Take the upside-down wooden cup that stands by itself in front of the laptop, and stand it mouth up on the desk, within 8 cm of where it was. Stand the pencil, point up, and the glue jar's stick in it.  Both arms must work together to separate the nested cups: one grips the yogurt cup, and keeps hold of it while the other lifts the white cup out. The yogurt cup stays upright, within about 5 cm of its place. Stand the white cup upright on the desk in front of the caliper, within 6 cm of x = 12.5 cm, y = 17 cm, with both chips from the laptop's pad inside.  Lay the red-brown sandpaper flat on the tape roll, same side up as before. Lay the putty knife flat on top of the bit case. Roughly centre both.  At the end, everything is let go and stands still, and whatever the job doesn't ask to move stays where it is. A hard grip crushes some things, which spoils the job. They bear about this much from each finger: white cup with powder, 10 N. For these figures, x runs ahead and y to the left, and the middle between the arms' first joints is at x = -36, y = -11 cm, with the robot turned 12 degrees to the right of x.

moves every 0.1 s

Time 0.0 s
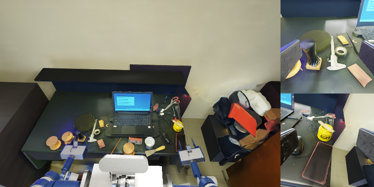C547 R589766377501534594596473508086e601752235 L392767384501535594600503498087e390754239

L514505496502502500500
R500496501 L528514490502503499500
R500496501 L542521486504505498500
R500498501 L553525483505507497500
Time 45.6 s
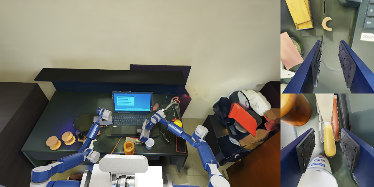C547 R504788393470595507521499598036e590709352 L428797424499598518599499512025e418737341

R530478493502517502510e544499494 L502500497499489500500
R539473488503523504510e554498490
R546474485503526504509
R551475485502528504506
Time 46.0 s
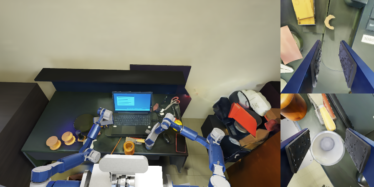C547 R520778386470593521555499584051e610707347 L428797423497599517598499518025e419736341

R549477485502527504500
R549477487502526503500
R536482490502519502508e528496484
R524488494502513501508e517501488
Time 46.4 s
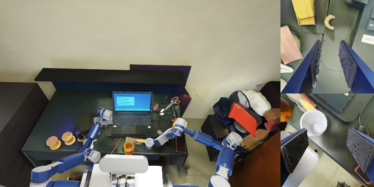C547 R538768382476591534579498561058e626703340 L428797423497599517598499518025e419736341

R511494496501506501500
R502499499
hold
hold
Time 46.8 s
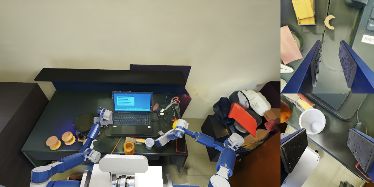C547 R539768380476591534581499558059e628704339 L428797423497599517598499518025e418736341

hold
L499501504501513500500
L498502507503525500500
L496503509504533499500
L495503510504539499500
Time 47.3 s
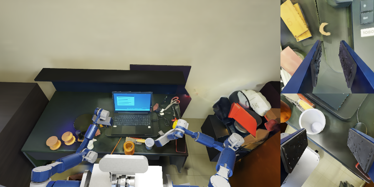C547 R539768380476591534581499558059e628704339 L428798426506598520597499476025e413738342

L495503507503531500500
L496502506502522500500
L499501503501511500500
hold
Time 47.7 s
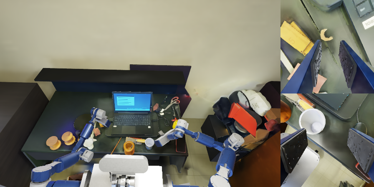C547 R539768380476591534581499558059e628704339 L427798428511597521587501451025e407737343

hold
hold
L500500502497486500500
L500500505495471501500
L502499505496472501506
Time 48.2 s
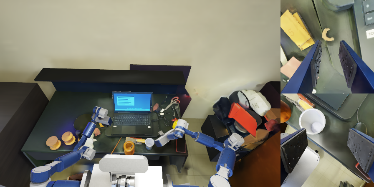C547 R539768380476591534581499558059e628704339 L427799429505598518597499476028e410734345

L502498505497476501506
L501499503498487501500
hold
hold
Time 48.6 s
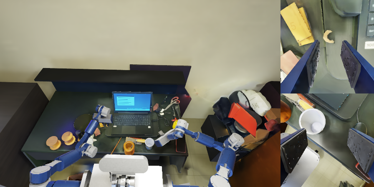C547 R539768380476591534581499558059e628704339 L427799430502599516600500493031e413729348

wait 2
L499508507
L499516515498500500500
L500518510
L499515504
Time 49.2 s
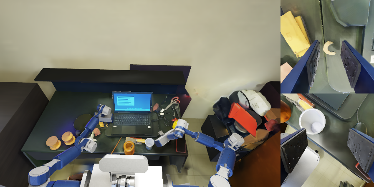C547 R539768380476591534581499558059e628704339 L427804435501599516600500492031e413723352

L500510502
L499507500
L499504500500500500483
L500501500500500500483
